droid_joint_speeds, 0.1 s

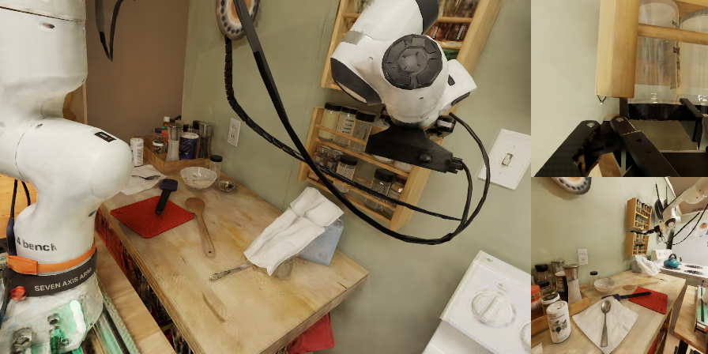R joints 33 -3 -67 -116 87 140 -112, 636 -305 436, 92 16 -35, -20 98 -6, 50. Camera -83 -518 522, 69 62 -37, 71 -68 19

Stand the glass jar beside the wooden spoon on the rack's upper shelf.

[0.00, 0.00, 0.00, 0.00, 0.00, 0.01, 0.00, 0.27]
